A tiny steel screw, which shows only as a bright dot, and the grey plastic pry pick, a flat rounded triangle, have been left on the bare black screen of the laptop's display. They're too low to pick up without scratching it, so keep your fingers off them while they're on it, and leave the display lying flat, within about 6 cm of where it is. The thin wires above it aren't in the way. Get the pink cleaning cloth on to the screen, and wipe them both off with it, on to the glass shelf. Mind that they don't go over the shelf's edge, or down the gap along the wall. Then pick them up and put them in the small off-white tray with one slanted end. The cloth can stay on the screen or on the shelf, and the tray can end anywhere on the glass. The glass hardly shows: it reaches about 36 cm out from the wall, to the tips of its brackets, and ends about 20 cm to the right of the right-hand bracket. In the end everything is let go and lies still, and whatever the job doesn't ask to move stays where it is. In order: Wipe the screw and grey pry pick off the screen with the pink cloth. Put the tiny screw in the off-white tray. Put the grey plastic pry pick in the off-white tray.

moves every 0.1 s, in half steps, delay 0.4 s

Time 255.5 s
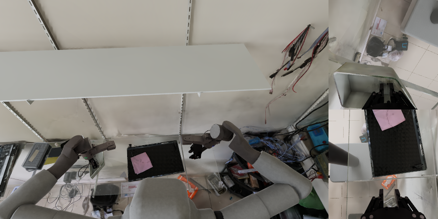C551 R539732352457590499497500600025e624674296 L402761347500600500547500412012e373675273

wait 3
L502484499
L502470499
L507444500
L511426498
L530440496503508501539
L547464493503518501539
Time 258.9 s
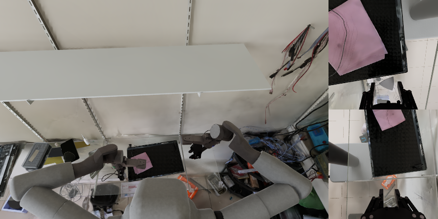C551 R539732352457590499497500600025e624674296 L444761335500600500502500400050e381668291

hold
L500498500
L499496498
L498498501
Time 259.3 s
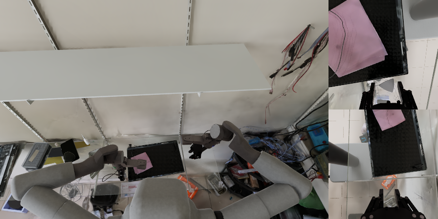C551 R539732352457590499497500600025e624674296 L444762335500600500502500400051e381668291

hold
L498500501500500500493
L498502501500498500492
L498502501500498500477
L498502501500500500480
L498502501500500500488
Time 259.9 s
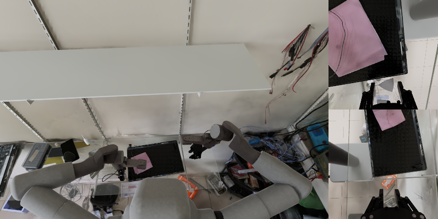C551 R539732352457590499497500600025e624674296 L444762334500600500502500400050e381668291

L500500500500500500493
L496482500500500500493
L493462500500500500493
L480436509
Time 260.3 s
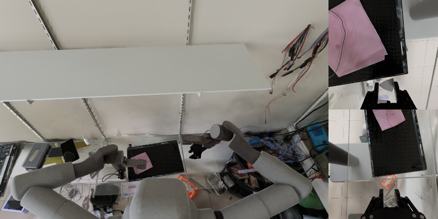C551 R539732352457590499497500600025e624674296 L444762335500600500502500400033e381668291

L466422513
L433442537504482500490
L411472554504466500490
L392492561503460501490
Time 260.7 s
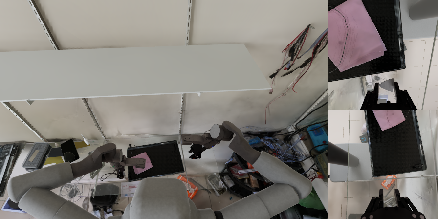C551 R539732352457590499497500600025e624674296 L443759334500600499503499400034e381667290

L383498566500460500490
L380502565500460500490
L382502564500462500490
L415504545500472500490
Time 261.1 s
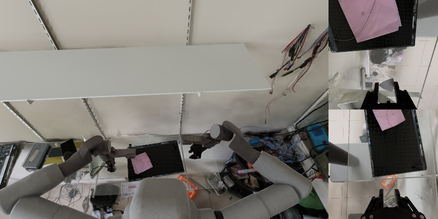C551 R539732352457590499497500600025e624674296 L428748341500600500517500401034e377665281

L444502531500482500490
L476502514500494500490
L492502502
hold
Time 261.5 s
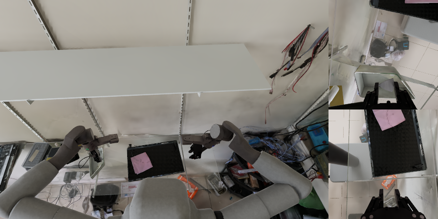C551 R539732352457590499497500600025e624674296 L405748354500600501542500409034e376666279

hold
hold
hold
L502512499
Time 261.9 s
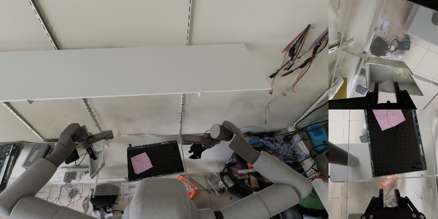C551 R539732352457590499497500600025e624674296 L400748357500600501547500412034e377667280

L502522499
L507542496497498499490
L509554495
L506548494
L506534494
L505516497500498500514e496518500
L502506496500498500511e496514498
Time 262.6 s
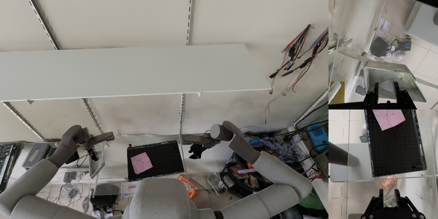C551 R539732352457590499497500600025e624674296 L401753357500600501547501412034e376668280

L503502498499500498507
hold
hold
hold
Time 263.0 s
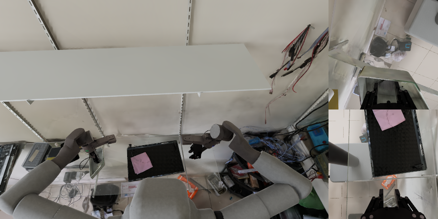C551 R539732352457590499497500600025e624674296 L401760356499600500548501412036e376671282

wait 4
L500486500
L500474500
L498440501
L501414497
L511406487508494493500
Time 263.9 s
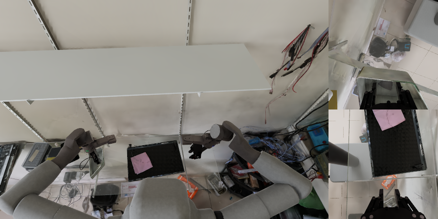C551 R539732352457590499497500600025e624674296 L402760356500600500548500412043e376671281

L519412473513490486500
L516440472511492487500
L510460481509494492500
L505482488504496495500
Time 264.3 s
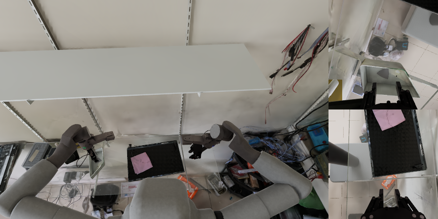C551 R539732352457590499497500600025e624674296 L402747354501600499548499413043e376668278

L502494496
hold
hold
hold
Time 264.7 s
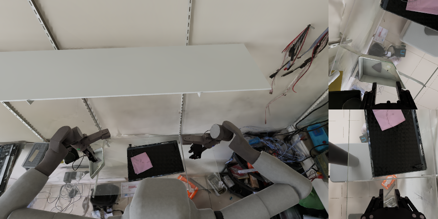C551 R539732352457590499497500600025e624674296 L405737350509599506553500415043e374667269

hold
hold
hold
hold
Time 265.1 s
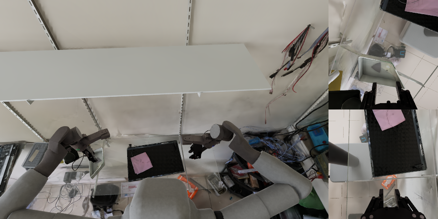C551 R539732352457590499497500600025e624674296 L405736349509599506553500415043e374667268

hold
hold
hold
hold
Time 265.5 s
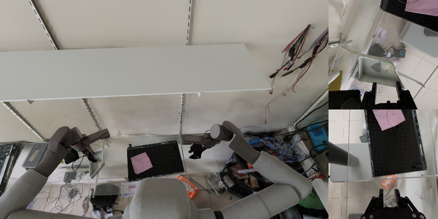C551 R539732352457590499497500600025e624674296 L405736349509599506553500415043e374667268

hold
hold
hold
hold
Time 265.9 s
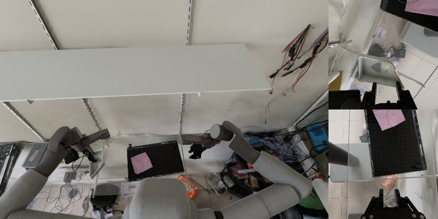C551 R539732352457590499497500600025e624674296 L405736349509599506553500415043e374667268

done
